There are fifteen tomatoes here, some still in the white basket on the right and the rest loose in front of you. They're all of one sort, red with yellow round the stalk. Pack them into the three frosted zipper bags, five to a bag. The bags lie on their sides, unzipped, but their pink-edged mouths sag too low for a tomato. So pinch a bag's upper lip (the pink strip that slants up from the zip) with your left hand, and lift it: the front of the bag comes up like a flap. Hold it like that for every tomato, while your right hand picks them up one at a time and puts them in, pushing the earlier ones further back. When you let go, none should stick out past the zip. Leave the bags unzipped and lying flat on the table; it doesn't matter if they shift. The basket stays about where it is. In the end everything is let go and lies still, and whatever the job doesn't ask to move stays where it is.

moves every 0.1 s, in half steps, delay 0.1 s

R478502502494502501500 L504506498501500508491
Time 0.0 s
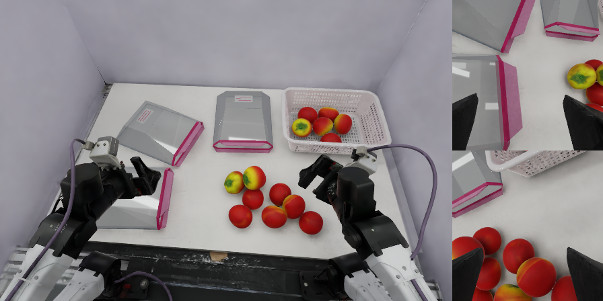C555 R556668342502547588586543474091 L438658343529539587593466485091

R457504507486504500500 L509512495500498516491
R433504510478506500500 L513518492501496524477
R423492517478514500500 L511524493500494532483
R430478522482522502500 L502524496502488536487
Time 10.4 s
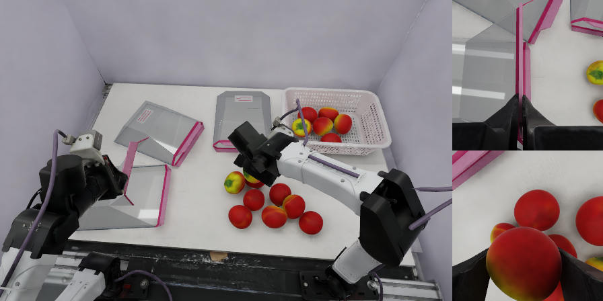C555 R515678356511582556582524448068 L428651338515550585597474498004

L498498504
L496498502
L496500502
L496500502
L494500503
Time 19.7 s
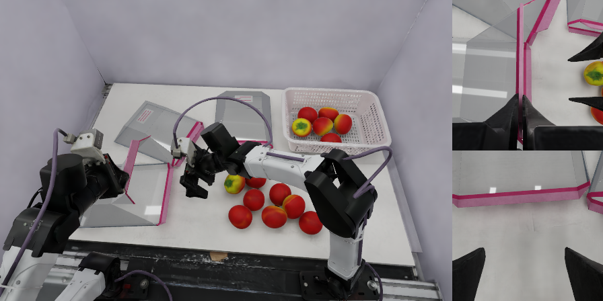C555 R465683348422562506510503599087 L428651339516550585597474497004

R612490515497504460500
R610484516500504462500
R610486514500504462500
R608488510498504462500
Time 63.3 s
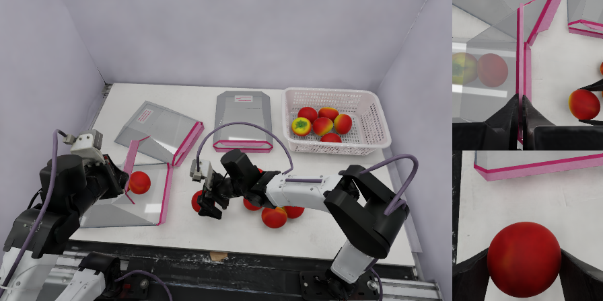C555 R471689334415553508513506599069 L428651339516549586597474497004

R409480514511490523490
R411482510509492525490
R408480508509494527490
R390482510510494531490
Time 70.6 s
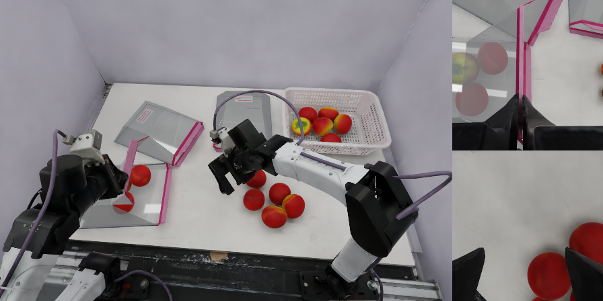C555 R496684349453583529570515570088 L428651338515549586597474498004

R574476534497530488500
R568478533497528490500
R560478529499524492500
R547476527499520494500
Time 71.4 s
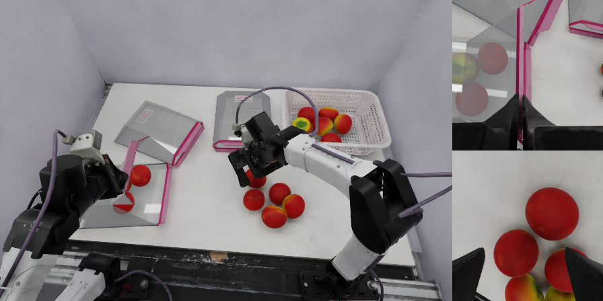C555 R513686353470591530584511553088 L428651338515549586597474498004

R529482525502514496500
R529484525502512496500
R527484523502512496500
R521484522502510498500
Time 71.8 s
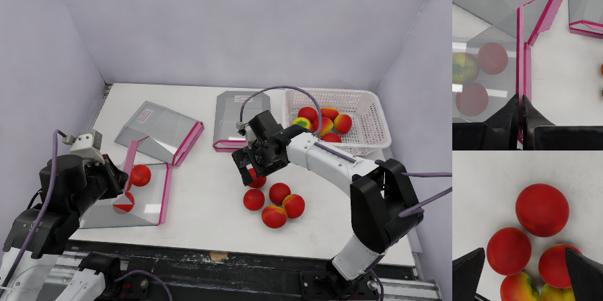C555 R515687354472591530586510550088 L428651338515549586597474498004

R514482521502508498500
R512482519502508500500
R510482519502506500500
R510484519502506500500
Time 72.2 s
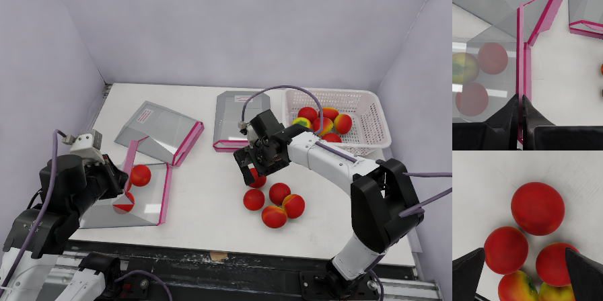C555 R517687355473592530587510548088 L428651338515549586597474498004

R508486517502506500500
R505492509
hold
hold
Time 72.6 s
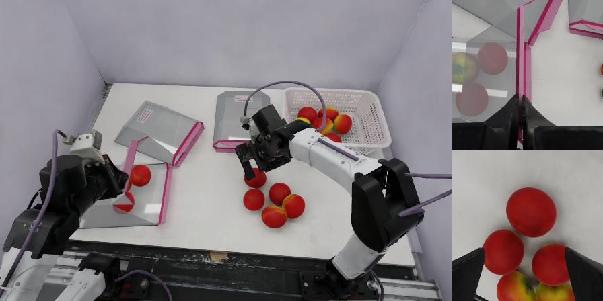C555 R518684357474591532588509546088 L428651338515549586597474498004

hold
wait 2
R499510506
R499522510
R496542519
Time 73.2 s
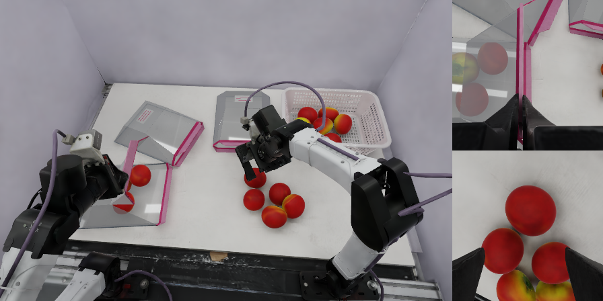C555 R518685357474592531588509546088 L428651338515549586597474498004

R493558525
R487572528
R486582522
R488574515
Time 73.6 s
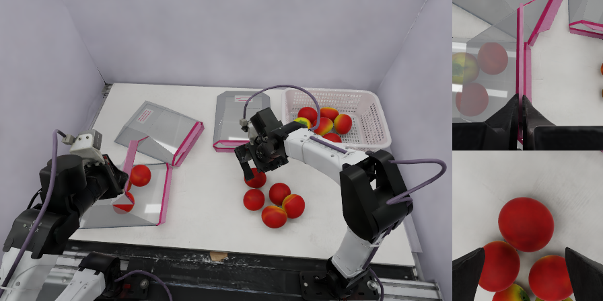C555 R518691360475592531589509545088 L428651338515549586597474498004

R487560514504498502500
R487544512506498503500
R489536509506498503500
R492532503504498502500
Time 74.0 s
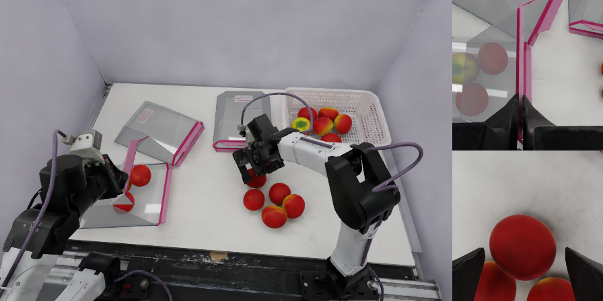C555 R516700363475592531589509545088 L428651338515549586597474498004

R494530499
R496524496502498500494
R497520494502498500494
R497516492502498500460
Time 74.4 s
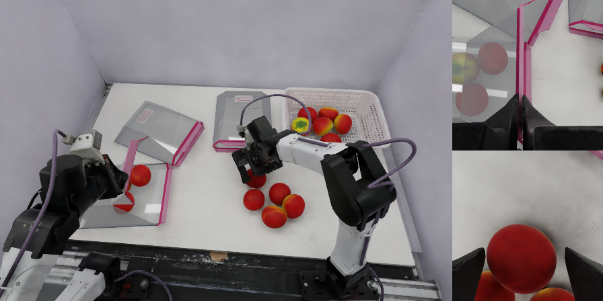C555 R516702364475591532589509545085 L428651338515549586597474498004

R499516490500498500460
R499514488500496500462
R501514488500498500468
R501488488500498500468
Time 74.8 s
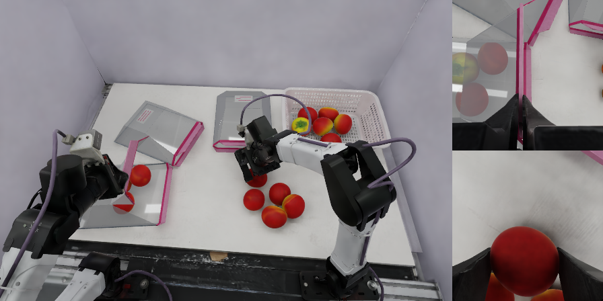C555 R515702365475591532589509545068 L428651338515549586597474498004

R501464488500498500468
R501420488502490504490
R499374490507484509490
R494356497512478515490
R490360501516472520490
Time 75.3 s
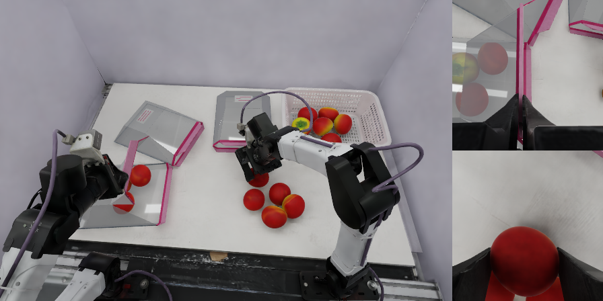C555 R516696363475591531588509546068 L428651338515549586597474498004

R495408493512476515490
R498454484503482508490
R494478483500486504490
R492480487500488504490
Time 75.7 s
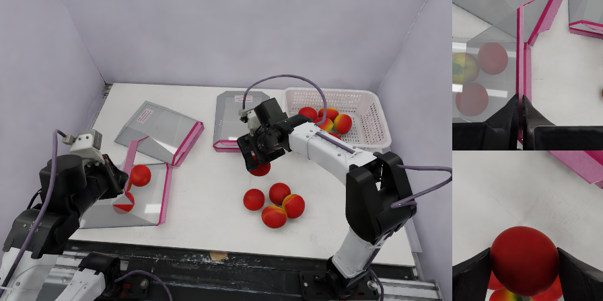C555 R516684364468588534585511552068 L428651338515549586597474498004

R491478493503490506490
R491478493503490506490
R492476497505492506490
R492478499505494506490
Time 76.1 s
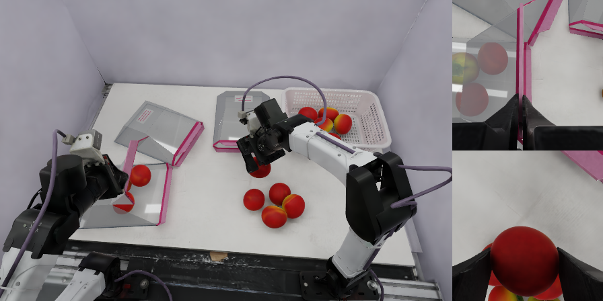C555 R516684363467589532583512554068 L428651338515549586597474498004

R494480503504498504490
R494488505
R498496502
hold
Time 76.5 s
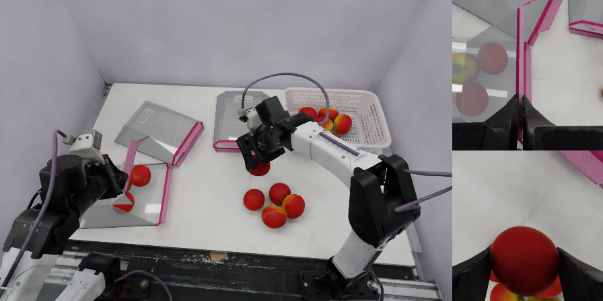C555 R515681363464587533582512556068 L428651338515549586597474498004

R500504500
R500504500
R502504500
R502504500
R502504500
R502504500
R502504500
R502504500
R485506494502494504490
R470506487505488507490
R445510478512478513490
R420512467516468520490
R426508470514470519490
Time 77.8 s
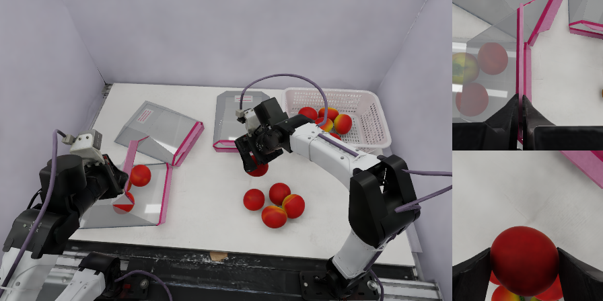C555 R512682362462586533580513559068 L428651338515549586597474498004

R419502475519468524490
R415498481521466526490
R427500480519470524490
R416500473521466524490
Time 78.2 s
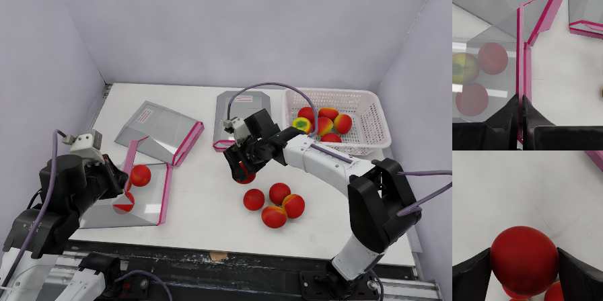C555 R502684357450581532570515570068 L428651338515549586597474498004

R410498474523464528490
R423496479521468524490
R414496473521466526490
R411496476523464528490
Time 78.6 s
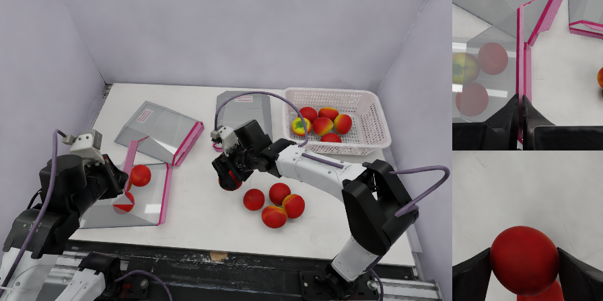C555 R492684353439574529558516580068 L428651338515549586597474498004

R423502477521468524490
R416508469519464524490
R412514470519464526490
R425518474516468520490
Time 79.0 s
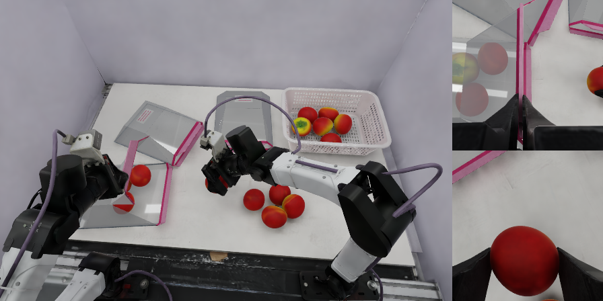C555 R483683350430566527547514587068 L428651338515549586597474498004

R420524467517464522490
R416518465519462524490
R426514470519468522490
R420518465519466522490
